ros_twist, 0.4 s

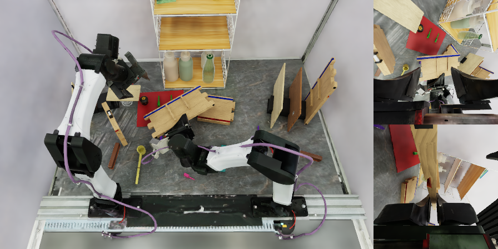R 302 47 149, 93 28 -24, 16 28 95, 12. L 378 209 256, 51 -20 -83, 46 -75 47, 82. Camera -189 12 955, 50 2 -87, 0 -100 -3

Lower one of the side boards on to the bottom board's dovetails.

right_twist: {linear: {x: 0.024, y: -0.013, z: 0.005}, angular: {x: 0.44, y: 0.08, z: -0.22}}
right_gripper: {position: 0.000}
left_twist: {linear: {x: 0.000, y: 0.000, z: 0.000}, angular: {x: 0.00, y: 0.00, z: 0.00}}
left_gripper: {position: 0.084}
